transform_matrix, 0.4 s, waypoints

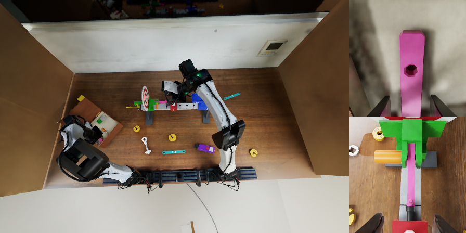R 388 42 248, 0 65 -76, 100 0 0, 38. L 227 481 67, 0 1 -100, 71 -71 0, 31. Camera 40 22 909, 35 0 -94, -3 -100 -1
right matrix: 0.003 1.000 0.001 0.388 0.758 -0.003 0.652 0.042 0.652 -0.001 -0.758 0.248; gripper: 0.038
left matrix: 0.708 0.706 0.003 0.227 0.706 -0.708 0.008 0.481 0.008 -0.004 -1.000 0.067; gripper: 0.031

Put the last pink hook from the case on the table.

right gripper: 0.039
left matrix: 0.715 0.699 0.015 0.227 0.699 -0.715 0.005 0.481 0.014 0.007 -1.000 0.064; gripper: 0.001
